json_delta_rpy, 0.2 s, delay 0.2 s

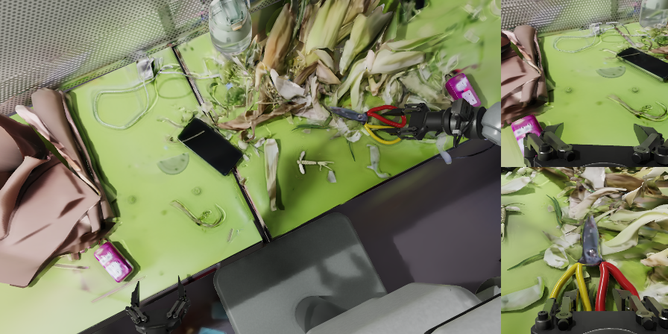R 425 -354 12, 48 53 -70, 74 -67 1, 44. L 298 328 135, 78 -23 -57, -30 -95 -2, 89. Camera 235 129 1230, 19 -9 -98, -43 -90 0

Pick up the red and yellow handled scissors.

{"right": {"position": {"x": -0.3, "y": 0.2, "z": -0.1}, "grip": 0.00}}
